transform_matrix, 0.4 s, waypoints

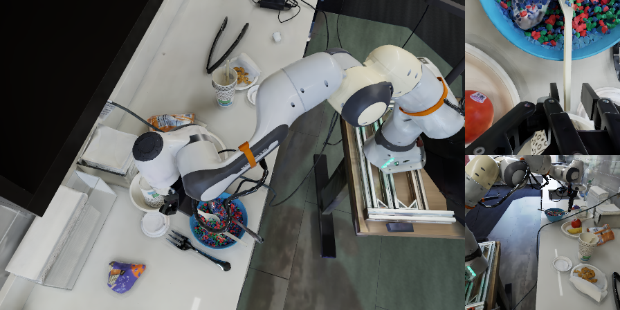R 703 281 86, -6 2 -100, 41 91 0, 30. Camera 530 584 1027, 3 -44 -90, -100 -4 -1
matrix: -0.912 0.405 -0.061 0.703 0.405 0.914 0.022 0.281 0.065 -0.005 -0.998 0.086; gripper: 0.030

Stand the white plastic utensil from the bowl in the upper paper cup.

matrix: -0.919 0.391 -0.045 0.703 0.390 0.920 0.016 0.279 0.047 -0.003 -0.999 0.084; gripper: 0.000
